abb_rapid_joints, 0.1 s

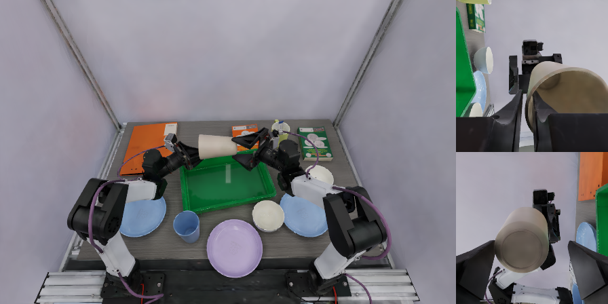R joints 18 95 51 43 -34 91, 392 -44 251, 61 79 -2, -2 0 -100, 87. L joints -13 103 46 62 41 -95, 397 70 222, 58 -81 7, -1 7 100, 7. Camera -126 -23 882, 62 1 -78, 0 -100 -2
T_ROB_R: MoveAbsJ [17.9,94.7,50.7,42.7,-33.8,90.6], vmax, fine, tool0;
T_ROB_R: g_MoveTo 86.6;
T_ROB_L: MoveAbsJ [-13.3,103.1,46.1,61.7,40.9,-94.6], vmax, fine, tool0;
T_ROB_L: g_MoveTo 6.7;

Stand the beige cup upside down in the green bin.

T_ROB_R: MoveAbsJ [20.3,96.9,55.4,41.5,-34.4,90.0], vmax, fine, tool0;
T_ROB_L: MoveAbsJ [-13.3,103.1,46.2,61.4,40.7,-94.7], vmax, fine, tool0;
T_ROB_L: g_MoveTo 0.0;
